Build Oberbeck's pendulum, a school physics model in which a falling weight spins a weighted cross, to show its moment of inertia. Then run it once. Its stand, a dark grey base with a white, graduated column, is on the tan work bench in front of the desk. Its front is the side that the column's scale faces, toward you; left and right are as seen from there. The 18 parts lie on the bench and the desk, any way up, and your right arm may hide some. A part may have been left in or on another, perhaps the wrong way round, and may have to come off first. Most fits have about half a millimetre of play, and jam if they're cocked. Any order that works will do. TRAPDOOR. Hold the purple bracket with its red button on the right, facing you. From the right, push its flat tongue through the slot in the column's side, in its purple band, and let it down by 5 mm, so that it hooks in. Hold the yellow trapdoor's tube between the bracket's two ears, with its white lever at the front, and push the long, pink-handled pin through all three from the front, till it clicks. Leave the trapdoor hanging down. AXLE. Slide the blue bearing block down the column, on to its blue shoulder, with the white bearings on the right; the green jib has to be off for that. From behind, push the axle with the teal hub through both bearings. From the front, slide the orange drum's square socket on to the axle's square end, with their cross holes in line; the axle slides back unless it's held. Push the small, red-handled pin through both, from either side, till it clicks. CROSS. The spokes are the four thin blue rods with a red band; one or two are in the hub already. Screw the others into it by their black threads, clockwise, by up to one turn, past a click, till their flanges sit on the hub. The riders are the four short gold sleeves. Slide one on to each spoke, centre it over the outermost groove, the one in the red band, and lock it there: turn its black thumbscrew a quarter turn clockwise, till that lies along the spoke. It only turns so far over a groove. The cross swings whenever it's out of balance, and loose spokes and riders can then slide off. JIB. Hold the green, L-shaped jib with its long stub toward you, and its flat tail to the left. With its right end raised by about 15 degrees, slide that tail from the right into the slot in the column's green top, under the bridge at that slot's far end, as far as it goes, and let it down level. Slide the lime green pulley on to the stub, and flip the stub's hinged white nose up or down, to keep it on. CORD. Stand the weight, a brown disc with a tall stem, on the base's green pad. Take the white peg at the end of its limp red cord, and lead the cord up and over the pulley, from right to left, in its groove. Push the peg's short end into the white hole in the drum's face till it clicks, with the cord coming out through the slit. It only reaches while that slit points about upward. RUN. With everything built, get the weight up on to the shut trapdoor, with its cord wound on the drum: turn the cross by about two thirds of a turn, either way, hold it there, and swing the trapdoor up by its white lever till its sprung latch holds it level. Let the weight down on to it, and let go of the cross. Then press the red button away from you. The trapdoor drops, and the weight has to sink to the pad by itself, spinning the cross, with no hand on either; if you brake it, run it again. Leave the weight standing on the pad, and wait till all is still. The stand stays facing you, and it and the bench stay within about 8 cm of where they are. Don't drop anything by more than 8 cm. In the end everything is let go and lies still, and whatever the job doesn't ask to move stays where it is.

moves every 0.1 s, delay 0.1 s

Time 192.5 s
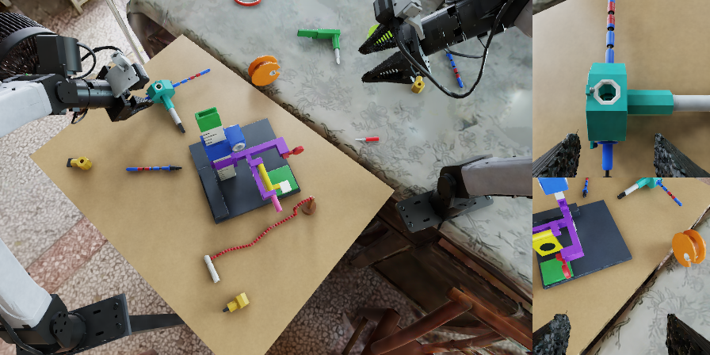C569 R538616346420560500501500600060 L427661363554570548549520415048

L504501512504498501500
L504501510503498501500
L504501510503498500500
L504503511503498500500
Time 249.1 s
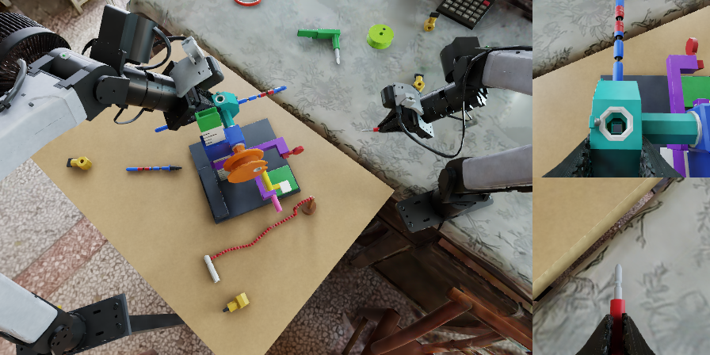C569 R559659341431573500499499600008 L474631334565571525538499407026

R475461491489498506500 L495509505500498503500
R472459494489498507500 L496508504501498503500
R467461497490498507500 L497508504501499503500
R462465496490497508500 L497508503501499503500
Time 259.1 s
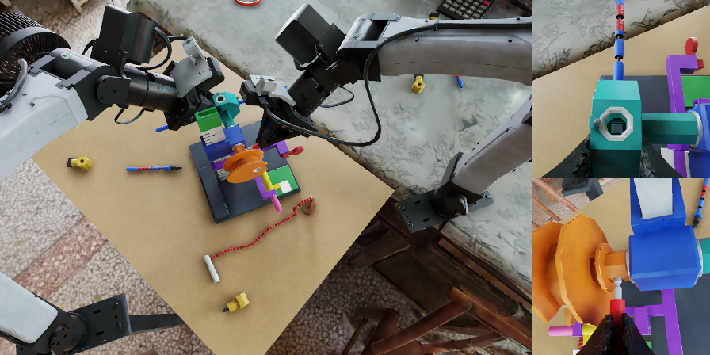C569 R493633315433559455466530589008 L474631334566571525537499407026

R481485497502498506500
R480483495501497507500
R479482494501496508500
R482482495501496508500
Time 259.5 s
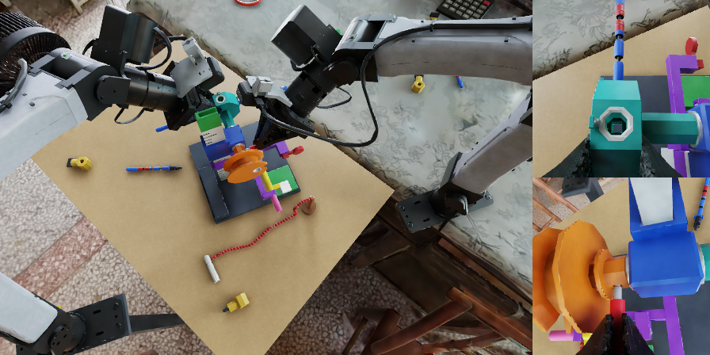C569 R491633315434559455466531589008 L474631334566571525537499407026

R483480495502496510500
R482478494502495511500
R481476494502495512500
R480474493502494513500
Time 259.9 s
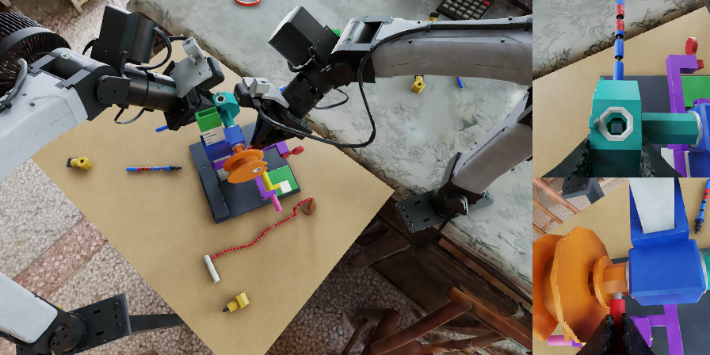C569 R490633314433559454466530589008 L474631334566571525537499407026

R480472493502494514500
R480470493502494514500
R479470492502494515500
R478470492502493515500
R477470492503493516500
R476471491503493516500
R475471491504493517500
R500500500500500500500
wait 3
R501497502500501500514 L500500505501498500500
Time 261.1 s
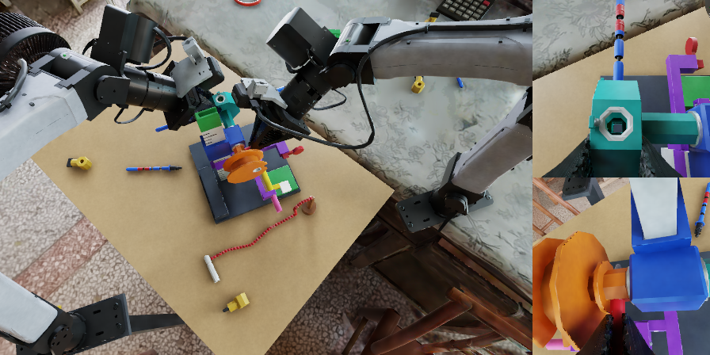C569 R489633314433559454465530589008 L474631334566571525537499407026

R503495504501501500506 L499500511503497500500
R504490504501501501500 L499500511503497500500
R504484504501501503500 L499500511503497500500
R506481504500500503500 L499500511503497500500
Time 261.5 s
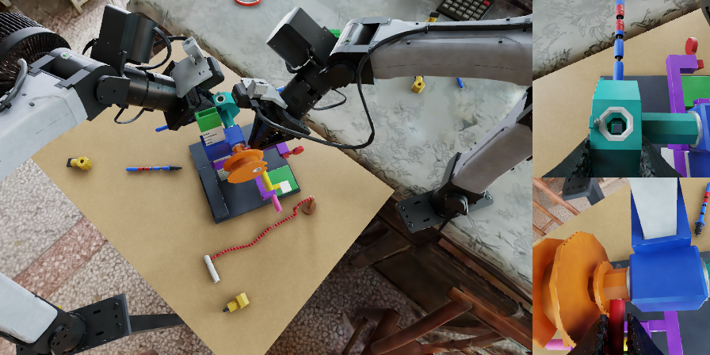C569 R489633314433559454465530589014 L474631334566571525537499407026

R508478504500499503500 L499500511503497500500
R511475504500499503500 L499500510502497500500
R513471507500499504500 L499500510502497500500
R513468508501498506500 L499500510502497500500
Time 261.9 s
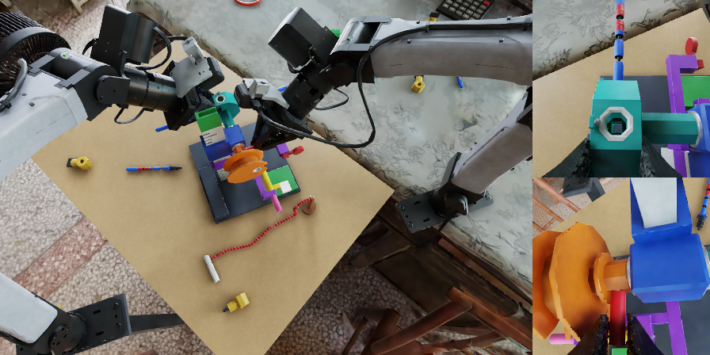C569 R491633315435560454467532589014 L474631334566571525537499407026

R513467507502498506500 L499500510502497500500
R515467505502497506500 L499500509502497500500
R516468504501496505500 L500500509502498500500
R520470509501496505516 L500500508503498500500
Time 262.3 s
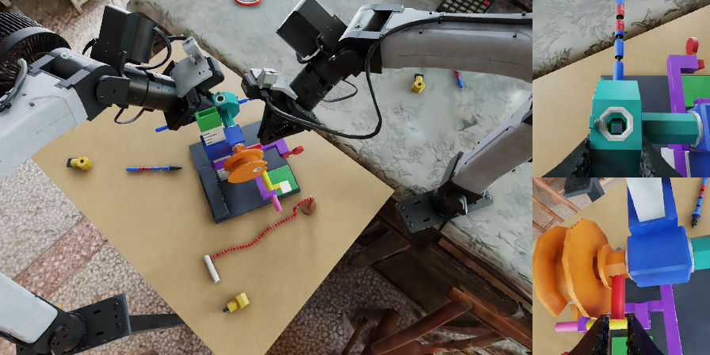C569 R495630317434560454467532589014 L474631335565571526537499407026

R522473513501495505516 L501500507
R527472522504495508509 L501500507
R529471527506494511500 L501500507
R527472525507494512500 L501500507
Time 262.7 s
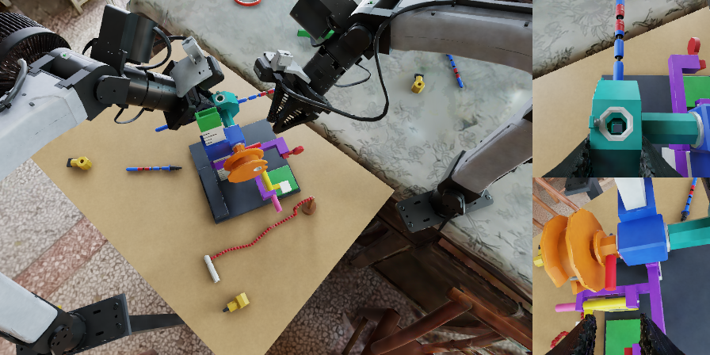C569 R501626325432559455465528589029 L474631335565571526538499407026

R527477525507494513500 L502500506
R527481525508495513500 L502499506
R525485525507496513500 L502499506
R522487528509497513500 L501499506
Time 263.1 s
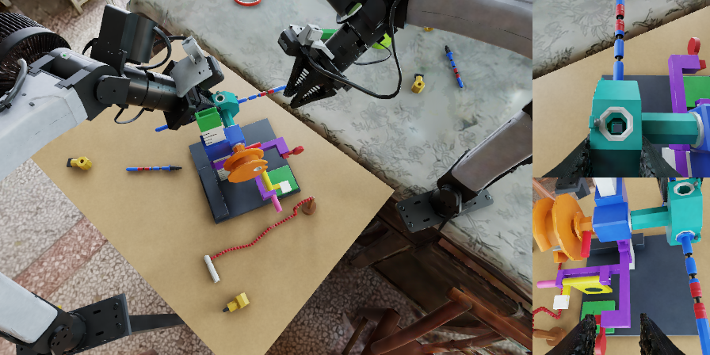C569 R508624336427555460463517591029 L474631335565571526538499407026

R519489529509498513500 L501499506
R517492531509499512500 L501499505
R513492524507499510500 L502499505
R506497517507499509500 L502500505
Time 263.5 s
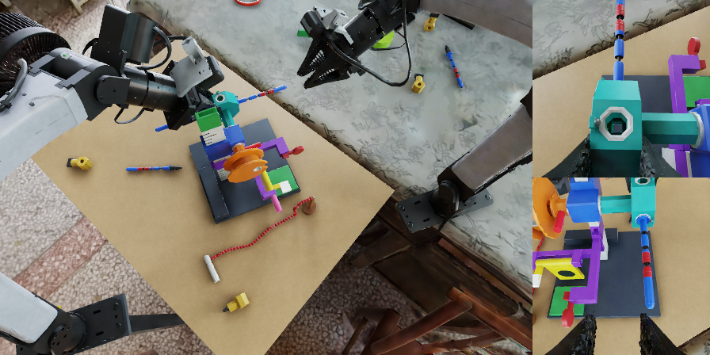C569 R514625347422552466464505593029 L474631335565571526538499407026

R500500512506500508500 L501499505
R498504511506500507500 L501499505
R499503509504501506500 L502499505
R497500506502501505500 L502499503501500499500
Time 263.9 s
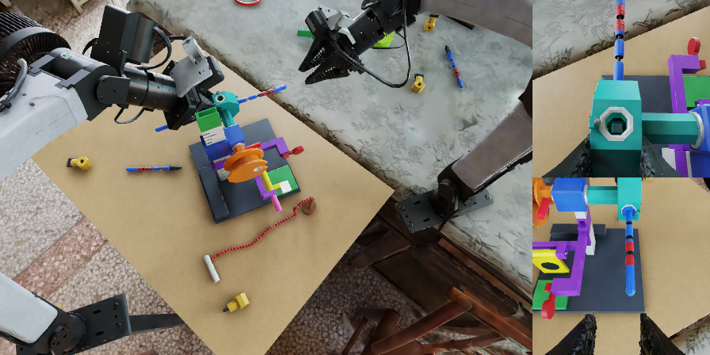C569 R513627349420551469463499593029 L474631335565571526538499407026

R496499502500500504500 L502499501501501499500
R495499499499500503500 L502500499
R494500498498500502500 L503500497500502499500
R494501496497500502500 L503500496
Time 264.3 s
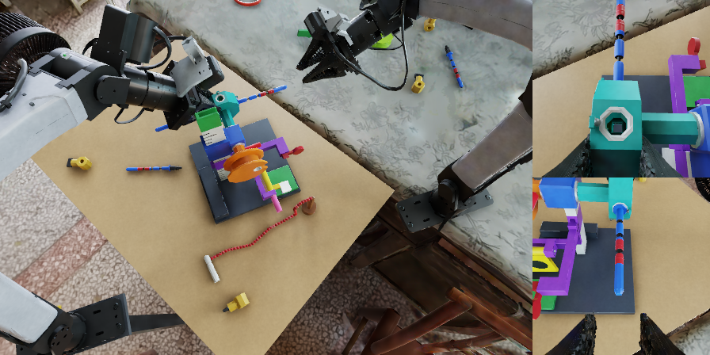C569 R512628351419550471464495593029 L474631335565571526538499407026

R493502494496500501500 L502500494499503499500
R495502495496500501500 L502500494499503500500
R497500496497500501500 L501500495
R499499498 L501500495
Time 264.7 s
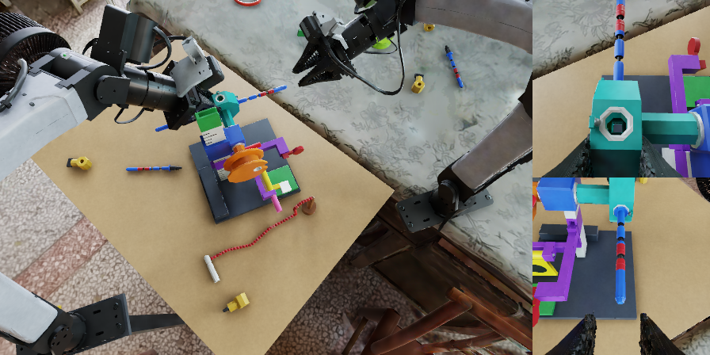C569 R510629349418550471464496593029 L474631335565571526538499407026

R500499498 L501500495
R500498497 L501500495
R500498497 L501500495
R500499497 L501500495
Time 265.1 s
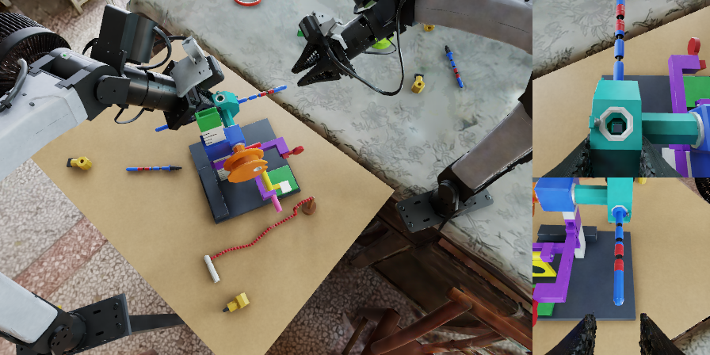C569 R510629350418550471464496593029 L474631335565571526538499407026

R500499497 L501500495
R500499497 L501500495
R500499498 L501500495
R500499498 L501501495
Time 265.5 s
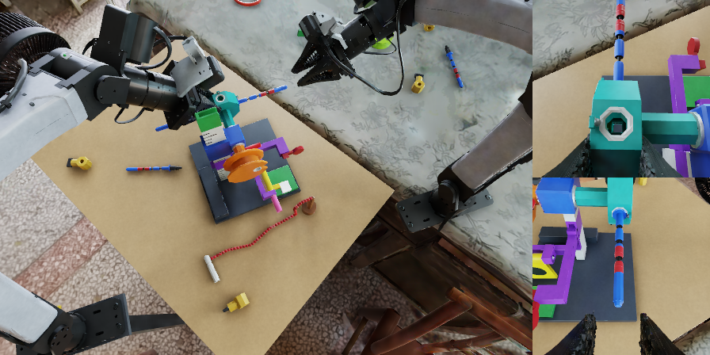C569 R510628349418549470464497593029 L474631335565571526537500407026

L500501496
L501501496
L500501496
L500501496
L500501496
L500501496
L500501496
L500501496
L500501496
L500501496
L500501496
L500501496
L500501496
L500501496
L500501496
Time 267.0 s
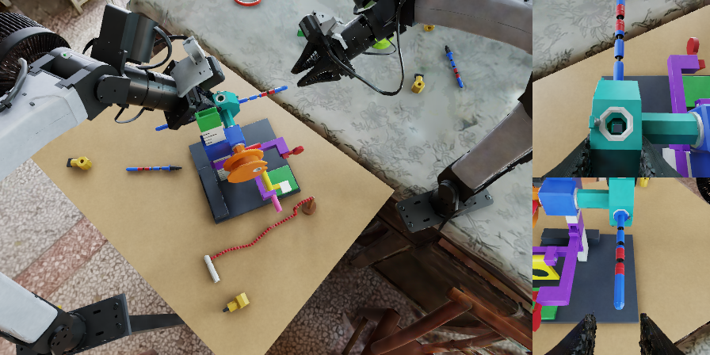C569 R510628349418548470464497593029 L474631335565571526537500407026

R492503503501502500500 L500501496
R485506505502503501500 L500501497
R486506505502503501500 L500501497
R487510504503503500500 L500501497
R489510504503503500500 L500501497
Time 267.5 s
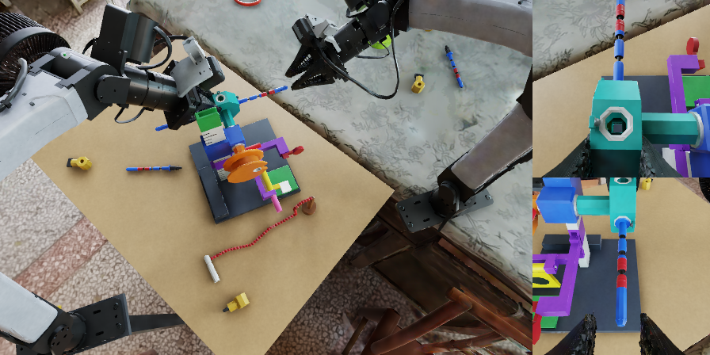C569 R506629348418547469464500593029 L474631335565571526537500407026

R489511502503502499500 L500501497
R493509504504502499500 L500500497
R494509506504502499500 L500500498
R495509505505502499500 L500500498
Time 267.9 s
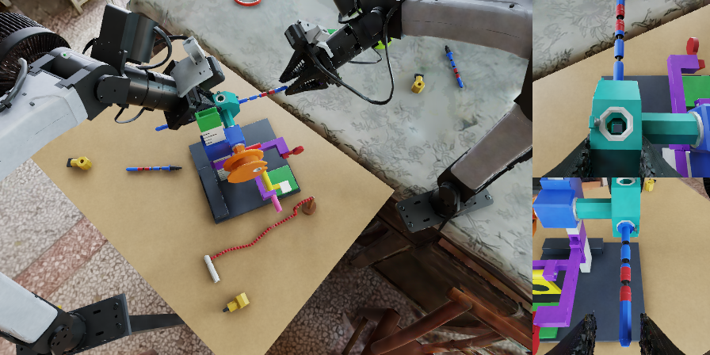C569 R504631346418547467464501593029 L474631335565571526537500407026

R494510504504502499500 L500500498
R495510504504502499500 L500500498
R495509505505502499500 L501500498
R495509506505502499500 L501500498
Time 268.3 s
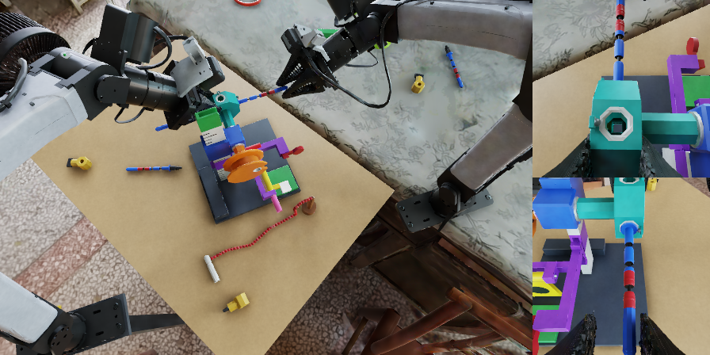C569 R502632345418547467463502593029 L474631335565571526537500407026

R496508506505502499500 L500500498
R497507507505502499500 L500500498
R499506508505503499500
R499506508505503500500 L500500498
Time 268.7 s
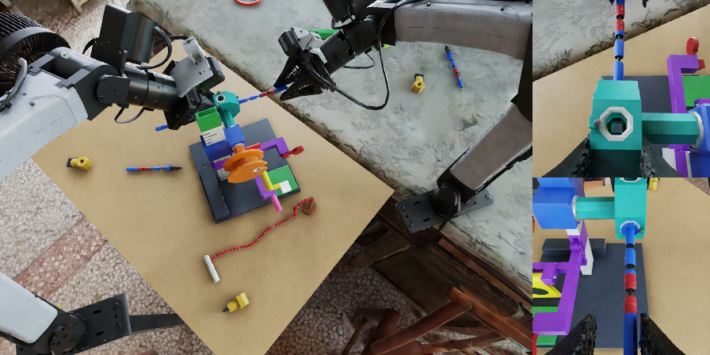C569 R502633344418547466463502593029 L474631335565571526537500407026

R499506507505502500500
R499505507505502500500
R499502507504502500500
R499502505503501500500
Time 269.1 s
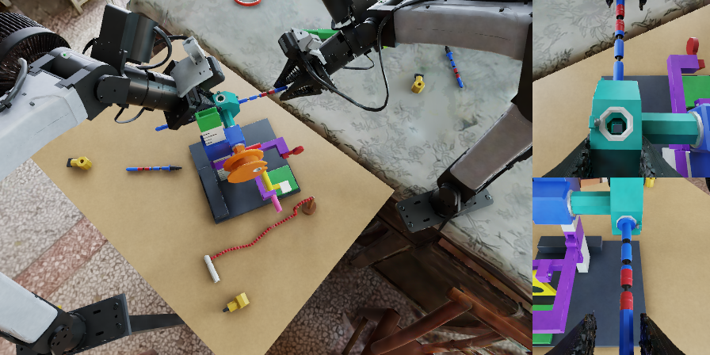C569 R501634345418548469464499593029 L474631335565571526537500407026

R500501503
hold
hold
hold
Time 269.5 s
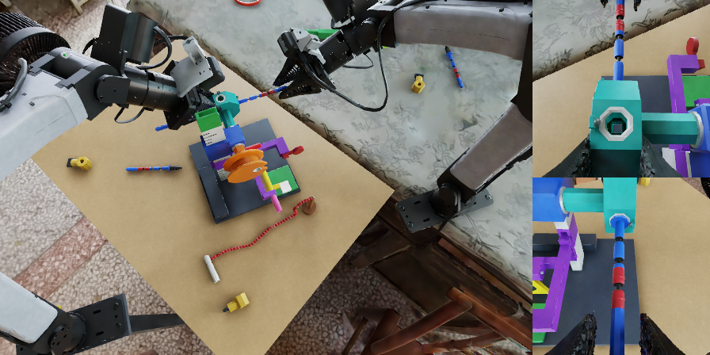C569 R501634346418549470465498593029 L474631335565571526537500407026

R501500500500500500495
R501500500500500500495
R501500500500500500495
R500500500500500500495
R500500500500500500495
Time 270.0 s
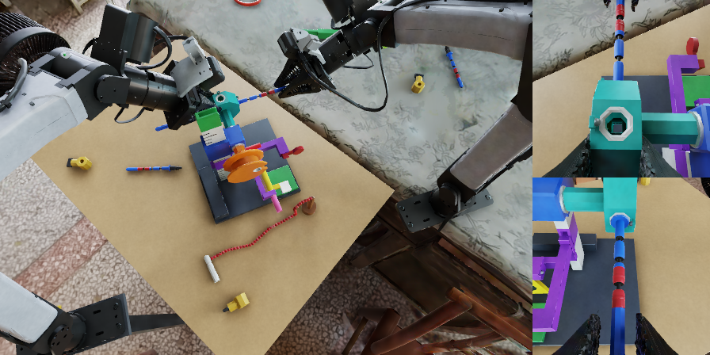C569 R501634346418549470465498593023 L474631335565571526537500407026

R500500500500500500495
R500500500500500500495
R500500500500500500495
R500500500500500500495
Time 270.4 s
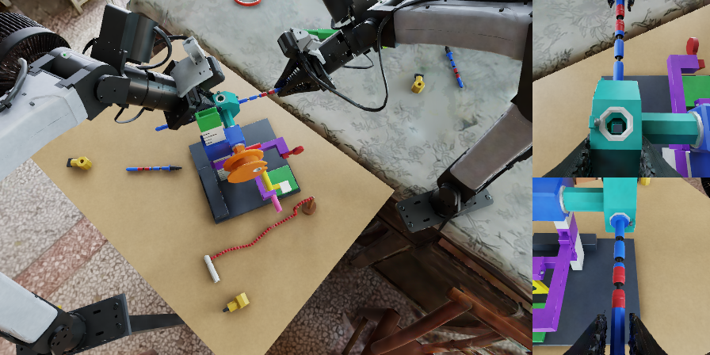C569 R501634346418549470465498593015 L474631335565571526537500407026

R500500500500500500495
R500500500500500500495
R500500500500500500495 L501500498
R500500500500500500495 L501500498
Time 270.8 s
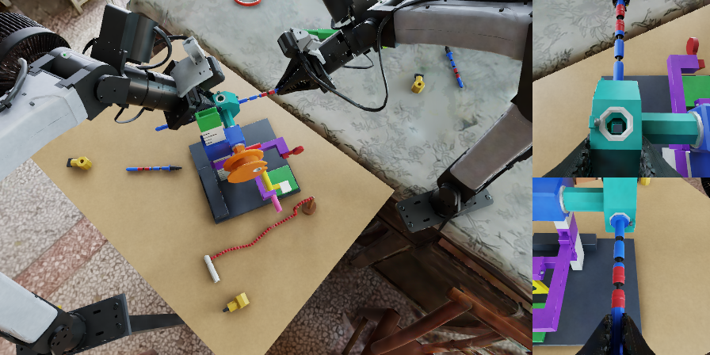C569 R501634346418549470465498593007 L474631335565571526536500407026

R500500500500500500495
R500500500500500500495
R500500500500500500508
hold
hold
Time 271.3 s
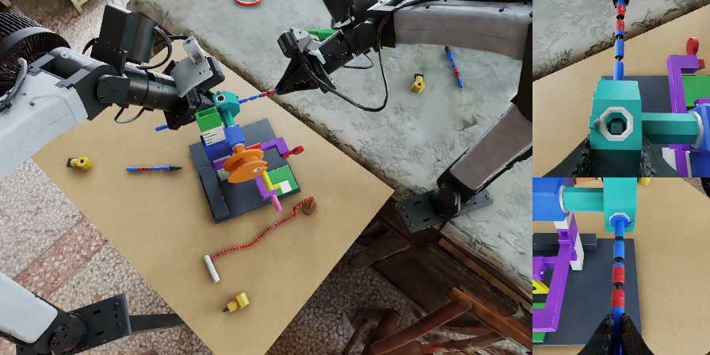C569 R501634346418549470465498593007 L474631335565571526536500407026

hold
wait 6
L494503511502496501514
L487507524504491503514
L485503523504490503509
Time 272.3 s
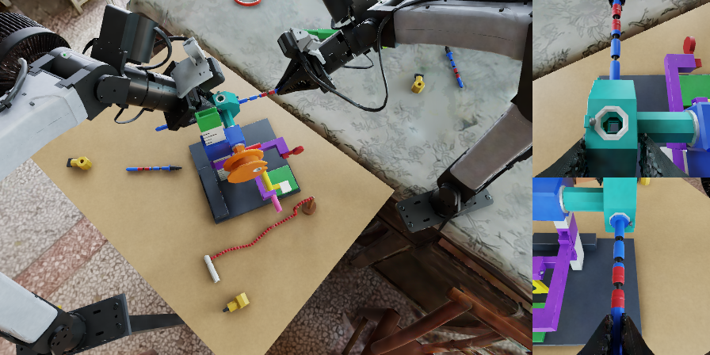C569 R501634346418549470465498594007 L474631333566571523535498406039

L485499522505490503500
L483496519505491503500
L480493516504491503500
L476488515505491503500
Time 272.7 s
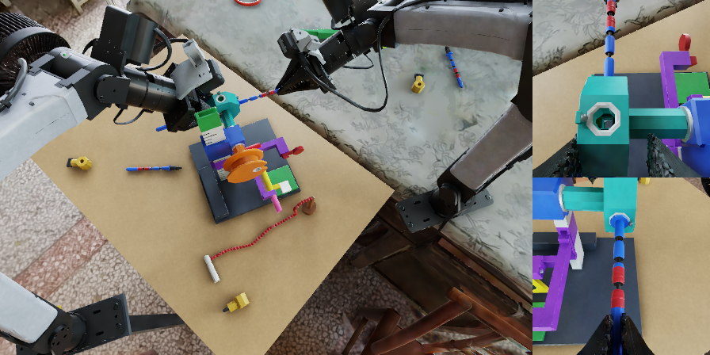C569 R501634346418549470465498594007 L473632333566572522535497406039

L473482513505492503500
L469474510507493504500
L466467508508495504500
L457475507507498506495
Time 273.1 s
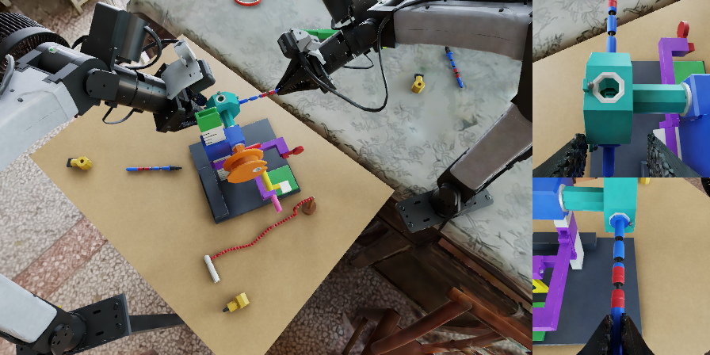C569 R501634346418549470465498594007 L468629331564574520534496406039

L449487508505500508495
L450499508504500509494
L449506506503502509495
L450508504503504508500
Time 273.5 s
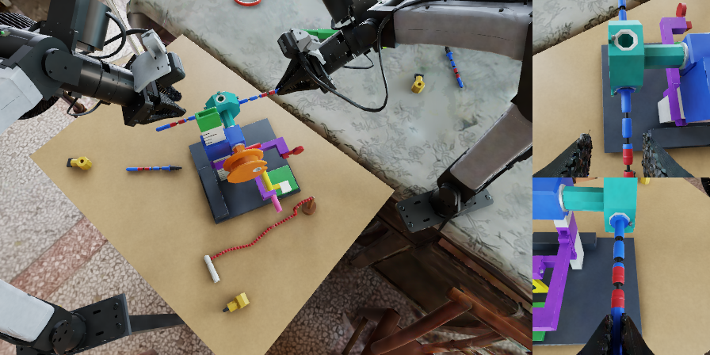C569 R501634346418549470465498594007 L456627331563576517530497405032

L452508505504504508500
L452514503502505507500
L454521498500506507500
L458524497498506507500
